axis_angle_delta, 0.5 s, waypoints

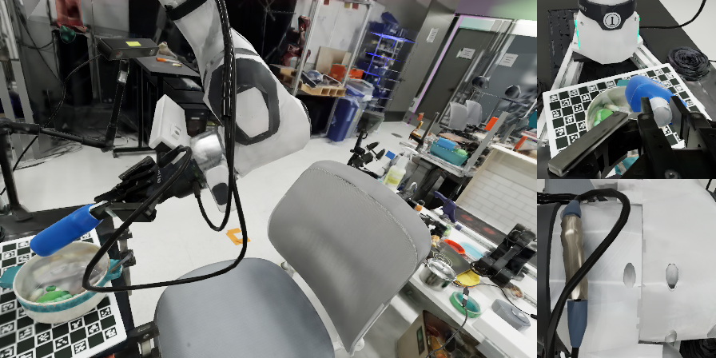R 309 -8 363, -82 24 -53, 24 97 7, 23. Camera 312 -400 657, 54 69 -49, 84 -50 22

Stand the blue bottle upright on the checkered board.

position: -4.4 10.0 1.8; rotation: -0.05 -0.85 0.53 39.2; gripper: 0.0
